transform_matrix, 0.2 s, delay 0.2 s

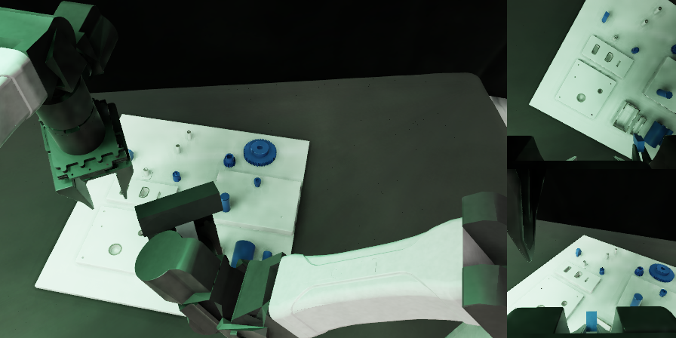R 249 44 114, 92 23 -32, 25 -97 2, 9. L 271 133 197, 21 1 -98, 22 -98 4, 41. Camera -121 -8 717, 62 -8 -78, -13 -99 0
right matrix: 0.308 0.246 0.919 0.249 0.103 -0.969 0.225 0.044 0.946 0.025 -0.324 0.114; gripper: 0.009
left matrix: 0.953 0.216 0.214 0.271 0.220 -0.975 0.005 0.133 0.210 0.042 -0.977 0.197; gripper: 0.041

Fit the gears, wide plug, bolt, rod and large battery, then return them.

right matrix: 0.300 0.251 0.920 0.247 0.088 -0.968 0.235 0.047 0.950 0.011 -0.313 0.117; gripper: 0.000
left matrix: 0.952 0.256 0.166 0.282 0.252 -0.967 0.042 0.084 0.172 0.002 -0.985 0.186
